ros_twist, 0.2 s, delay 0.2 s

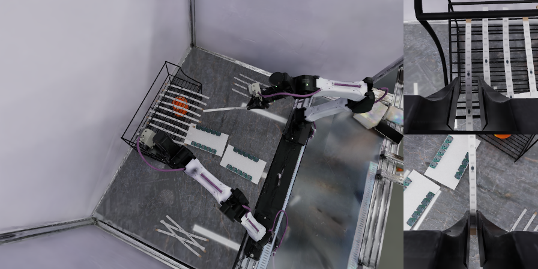R 282 -191 232, 69 42 -60, 55 -83 5, 8. L 592 153 173, 77 -2 -64, -2 -100 0, 27. Camera 305 291 1142, 12 -28 -95, -91 -42 1

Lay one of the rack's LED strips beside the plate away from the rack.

right_twist: {linear: {x: -0.045, y: 0.090, z: -0.058}, angular: {x: -0.05, y: 0.03, z: 0.38}}
right_gripper: {position: 0.000}
left_twist: {linear: {x: 0.000, y: 0.002, z: -0.002}, angular: {x: 0.00, y: 0.00, z: 0.00}}
left_gripper: {position: 0.027}
